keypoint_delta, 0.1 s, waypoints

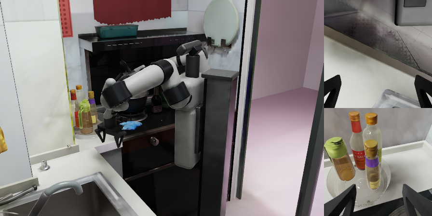R -277 466 1708, -90 34 -27, -29 0 96, 57. L -239 629 1252, -3 100 3, 86 4 -50, 89. Base. Camera 725, 0 34 94, 100 0 0

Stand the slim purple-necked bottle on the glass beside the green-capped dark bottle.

R439521473505498490499498498 L499500500503499500503500500 B500500501
